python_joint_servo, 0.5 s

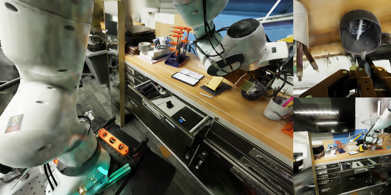R joints -31 26 5 -114 25 189 -23, 664 -397 122, 63 -37 -69, 53 85 3, 5. Camera -12 -297 429, 59 48 -65, 62 -79 -3
arm.servo_j([-0.544, 0.454, 0.079, -1.986, 0.437, 3.300, -0.396])
arm.gripper.move(0.005)

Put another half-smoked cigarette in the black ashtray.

arm.servo_j([-0.648, 0.685, 0.203, -1.841, 0.375, 3.446, -0.448])
arm.gripper.move(0.000)
